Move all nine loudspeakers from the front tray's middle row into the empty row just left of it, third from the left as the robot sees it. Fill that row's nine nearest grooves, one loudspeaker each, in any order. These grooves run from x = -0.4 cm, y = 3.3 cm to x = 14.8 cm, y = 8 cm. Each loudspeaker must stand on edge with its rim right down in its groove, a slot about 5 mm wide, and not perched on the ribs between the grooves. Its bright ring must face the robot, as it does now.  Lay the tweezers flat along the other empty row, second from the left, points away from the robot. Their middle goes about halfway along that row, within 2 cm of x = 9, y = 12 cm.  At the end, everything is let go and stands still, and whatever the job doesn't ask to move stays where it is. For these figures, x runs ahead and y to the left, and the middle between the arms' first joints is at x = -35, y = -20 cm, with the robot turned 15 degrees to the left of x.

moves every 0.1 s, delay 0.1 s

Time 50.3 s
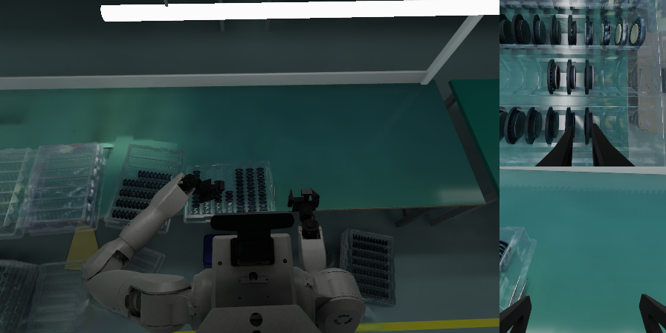C564 R564811371496537593600497505089e565801212 L471825368553585503507500400016e381778276

L521497516
L515501512
L511506510
L508506508
L508505504
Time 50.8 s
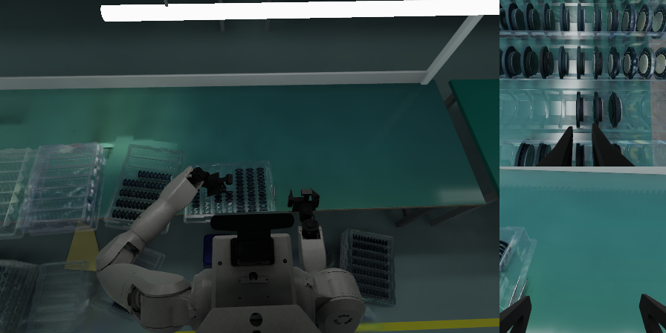C564 R564811371496537593600497505089e565801212 L478828374554584503507499400016e387781283

L503507504
L502508504
L501506503
L502505501
L501505501
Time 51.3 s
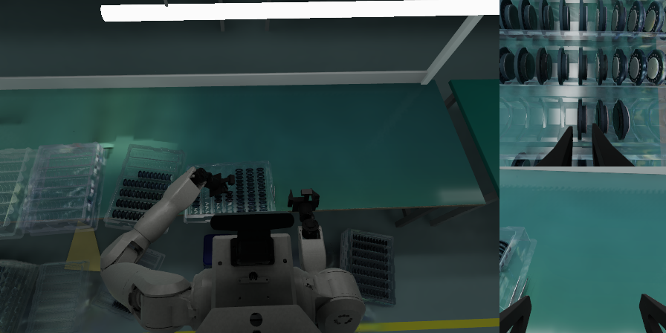C564 R564811371496537593600497505089e565801212 L479831375554584503507499400016e390783284

L500507501
L500507500
L501505500
L501503500
hold
